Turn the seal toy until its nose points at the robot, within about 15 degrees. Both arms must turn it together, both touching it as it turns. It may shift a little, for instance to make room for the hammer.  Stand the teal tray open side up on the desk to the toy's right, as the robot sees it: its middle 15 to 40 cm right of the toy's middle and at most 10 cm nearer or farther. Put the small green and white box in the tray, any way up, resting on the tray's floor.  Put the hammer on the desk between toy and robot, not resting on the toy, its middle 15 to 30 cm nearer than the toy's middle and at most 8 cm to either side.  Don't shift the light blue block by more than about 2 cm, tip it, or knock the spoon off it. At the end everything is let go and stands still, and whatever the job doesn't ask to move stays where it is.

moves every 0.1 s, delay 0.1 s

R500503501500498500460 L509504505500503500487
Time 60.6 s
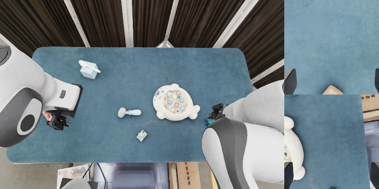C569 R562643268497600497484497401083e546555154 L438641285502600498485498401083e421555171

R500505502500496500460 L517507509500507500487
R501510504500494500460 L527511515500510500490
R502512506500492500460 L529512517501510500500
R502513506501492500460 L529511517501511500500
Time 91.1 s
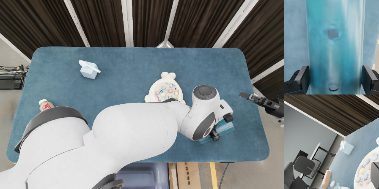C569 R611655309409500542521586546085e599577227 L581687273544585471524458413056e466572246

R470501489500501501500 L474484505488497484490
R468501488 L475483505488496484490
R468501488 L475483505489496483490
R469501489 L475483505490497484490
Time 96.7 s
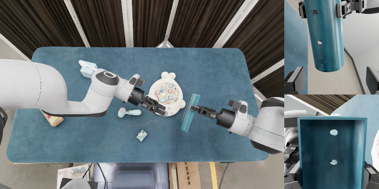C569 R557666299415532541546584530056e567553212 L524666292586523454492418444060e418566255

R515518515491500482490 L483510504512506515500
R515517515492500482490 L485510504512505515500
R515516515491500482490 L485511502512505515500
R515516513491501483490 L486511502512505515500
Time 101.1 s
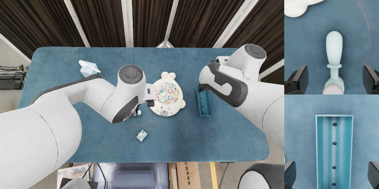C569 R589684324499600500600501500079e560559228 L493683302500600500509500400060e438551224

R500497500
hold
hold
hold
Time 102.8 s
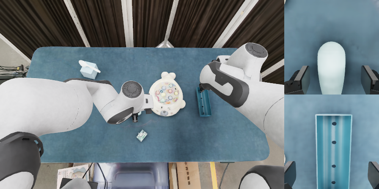C569 R589684324499600500600501500079e560559228 L493710301501600500509499400042e437562249

L500499501500500501463
L500499501500500501473
L500500500500500500482
L500490501501499500482
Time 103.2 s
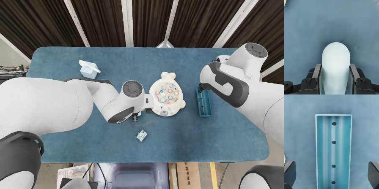C569 R589684324499600500600501500079e560559228 L493709301500600499509499400028e437561247

L500480500501499500482
L509468495500496500490
L518465489499492500490
L526475486499489500490
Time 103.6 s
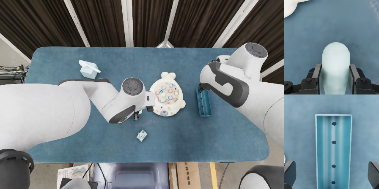C569 R589684324499600500600501500079e560559228 L498698299501600500518500402028e438557241

L527485486500487501490
L529494486500487501490
L529495487499486500490
L530495488499486500490
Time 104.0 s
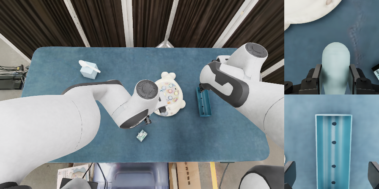C569 R589684324499600500600501500079e560559228 L508695294500600500534500406028e441556237

L529496488500486500490
L530496487500486501490
L529496487500487501490
L529495489500487501490
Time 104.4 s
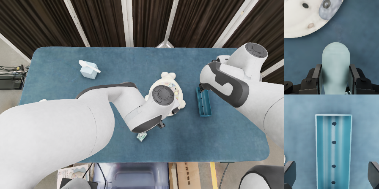C569 R589684324499600500600501500079e560559228 L521693288500600500553500415028e445557237

L527496489500487500490
L517498492500492501490
L513502494500494501490
L513505496500493501490
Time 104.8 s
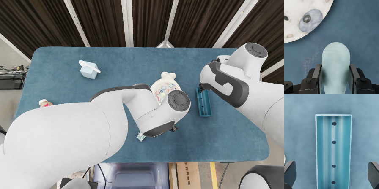C569 R589684324499600500600501500079e560559228 L529692285500600500565500424028e449558238

L517506494500493500490
L513504495500495500490
L505504499
L502507500501499500490
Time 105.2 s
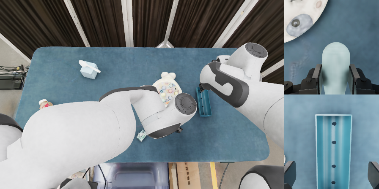C569 R589684324499600500600501500079e560559228 L533694283500600499570500428028e451560240

L503508499
L503508499500499500490
L502506500
L502507501
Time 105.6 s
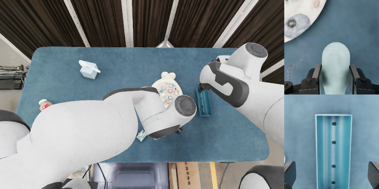C569 R589684324499600500600501500079e560559228 L534697282500600499570499429028e452561241

L502505500
L501502500
hold
hold
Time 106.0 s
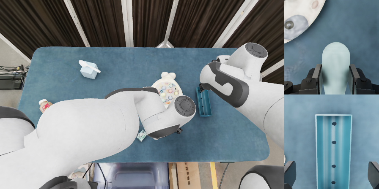C569 R589684324499600500600501500079e560559228 L534698283500600499570499429028e454563243

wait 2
L500509500
L500519500
L501524500
L502521500
L501512502
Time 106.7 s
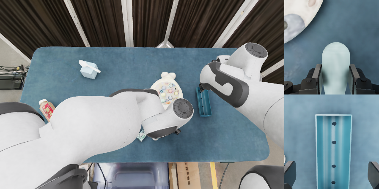C569 R589684324499600500600501500079e560559228 L534707282500600499570500429028e456566246

L501510501
L501507500
L501504500
L501501500501499500522
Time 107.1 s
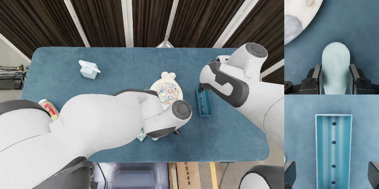C569 R589684324499600500600501500079e560559228 L534709282500600499570500429028e457567247

L501500501501499500522
L500500500500500500522
L500499500500500500513
L500488500
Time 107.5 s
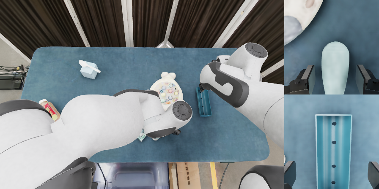C569 R589684324499600500600501500079e560559228 L534709283500600500571500429050e457566246

L500476500
R494500496500498500495 L498465499
R488499493500496500495 L496463498
R484498490500496500500 L496465498
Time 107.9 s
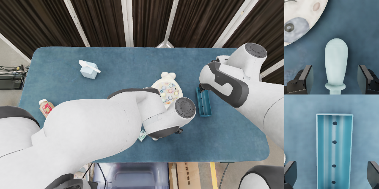C569 R587684323499600499600501503074e559558227 L534697283500600501571501430049e454562241

R490497493 L497478498
R489498491501497500500 L490480498
R484499489501495500500 L482479498
R479498486501494500500 L478472500
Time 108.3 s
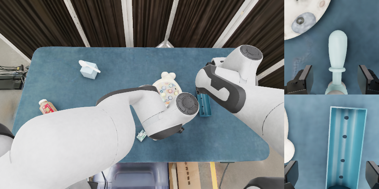C569 R582683320499600499600501508074e558556223 L531688283500600500571500430049e449556233

R476496484501493499500 L474475499
R475496482500492500500 L472485496
R470497480500492500500 L466489498
R470496481501492500500 L466487499
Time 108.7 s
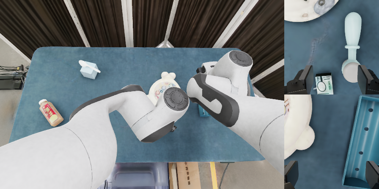C569 R571682313500600499598501519074e555553217 L519679283499600500571501430049e443551220

R471496481501491500500 L468486498
R471496480501491500500 L467488498
R472496480501492500500 L466488500
R472497481501492500500 L467488499
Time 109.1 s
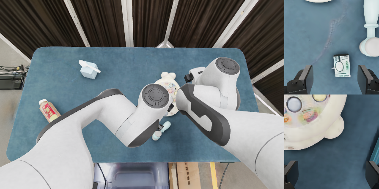C569 R557680305500600500595500532074e552550208 L504673283500600500571501430049e438549206

R472497480500491500500 L468487499
R471497481500491500500 L467487499
R471496481500492500500 L466487499
R471496480501492500500 L466487499
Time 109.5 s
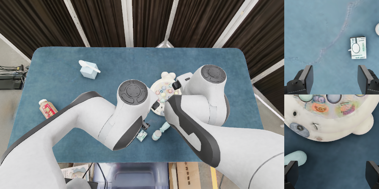C569 R547679298500600499590500543074e550549202 L492668283500600500571501430049e435548196

R472496480501492501500 L467487498
R471496480500491501500 L467487499
R471497480500491501500 L467488499
R471496480500492500500 L467488499
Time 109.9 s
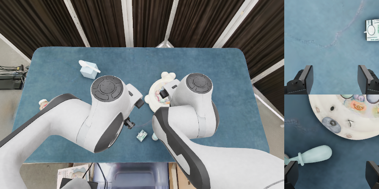C569 R535677291500600499584500554074e548548194 L478663283500600500571501430049e431550186

R471496480501492500500 L467488499
R472496480500492500500 L467487499
R471497480500492501500 L466487500
R471497480500492501500 L466487500
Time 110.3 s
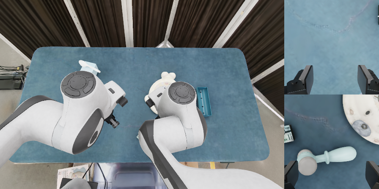C569 R523676283500600499577500564074e547548188 L465657283500600500571500430049e428552178

R471498480500492500500 L469489500
R472500480500492500500 L473490499
R472505481500492500500 L486495499
R475508483501493501500 L495499499
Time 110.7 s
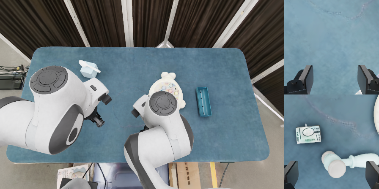C569 R511676275500600499569500573074e547548185 L454653283500600500571500430049e427554173

R484507489501496501500
R490512494500498501500
R493515496500497500500
R491518495500497500500
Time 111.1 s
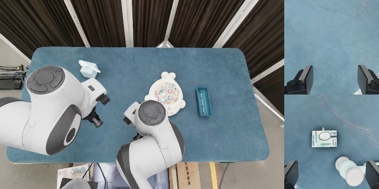C569 R505680272500600499565501576074e546548186 L455654283500600500571500429049e427554172

R493512495
R498509498
R500509500
R500510500
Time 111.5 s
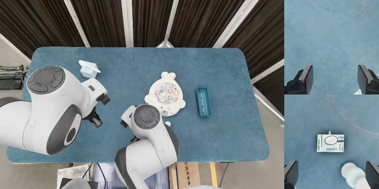C569 R503685270500600499564501577074e544548190 L455654283500600500571500430049e427554172

R500509500
R501507500
R501508500
R501507500
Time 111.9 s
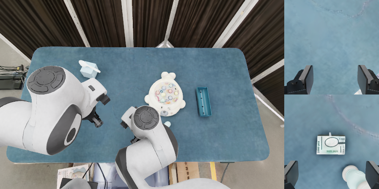C569 R503688270500600499564501577074e544548193 L455654283500600500571500430049e427554172

R500504500
hold
hold
hold
